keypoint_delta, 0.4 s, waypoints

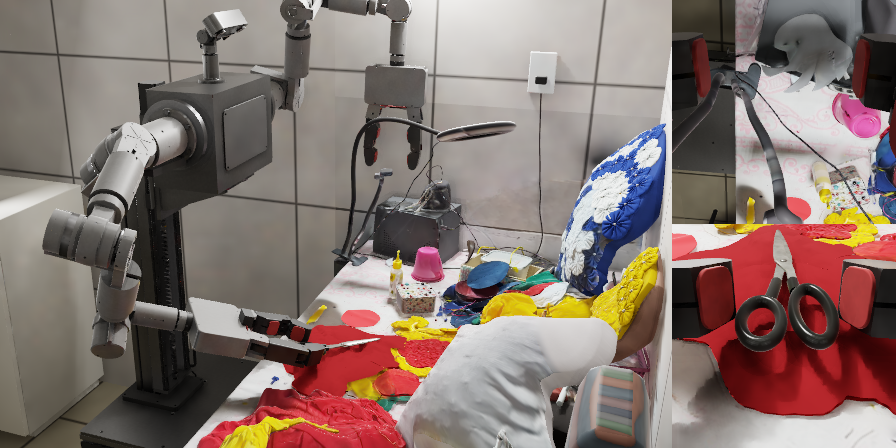R -53 841 1510, 90 34 28, 30 -1 -95, 52. L 168 601 2187, -2 100 -3, 95 1 -31, 106. Camera 890, 0 34 94, 100 0 0

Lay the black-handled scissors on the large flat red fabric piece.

R500504500503500490497501511 L500500500500500500500500500
